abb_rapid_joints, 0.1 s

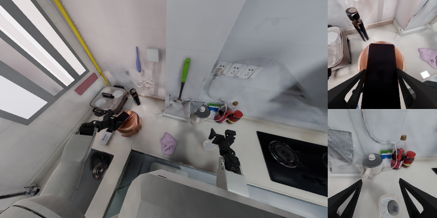R joints 31 -2 -2 125 -5 -26 0, 447 -240 487, 93 1 -36, -1 -100 -3, 89. L joints -38 26 33 -114 10 33 44, 361 495 454, 69 -23 -68, -33 -94 -1, 77. Torso joints -88. Base. Head 14 57. Camera 143 75 1102, 53 14 -84, 25 -97 0
T_ROB_R: MoveAbsJ [30.9,-2.4,-2.4,125.1,-5.0,-25.7,0.2], vmax, fine, tool0;
T_ROB_R: g_MoveTo 89.3;
T_ROB_L: MoveAbsJ [-37.9,25.9,33.3,-113.7,9.8,33.2,43.6], vmax, fine, tool0;
T_ROB_L: g_MoveTo 76.6;
Set_torso [-88.1];
Set_base [0.0,0.0,0.0];
Set_head [14.1,57.2];

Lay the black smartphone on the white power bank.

T_ROB_L: MoveAbsJ [-38.3,24.9,35.8,-113.4,10.4,33.1,43.6], vmax, fine, tool0;
T_ROB_L: g_MoveTo 36.6;
